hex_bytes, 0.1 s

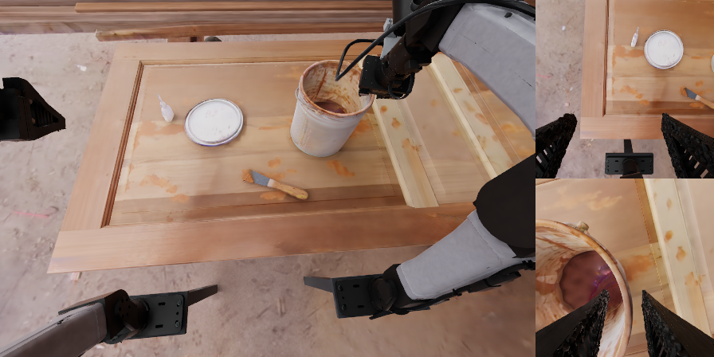R 263 382 401, 9 91 40, 98 -1 -19, 41. L -327 244 183, -3 88 47, 100 -1 9, 94. Camera 558, 3 92 40, 100 -3 0

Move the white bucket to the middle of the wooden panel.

7D58048447F47E77FB931800800800800800800000
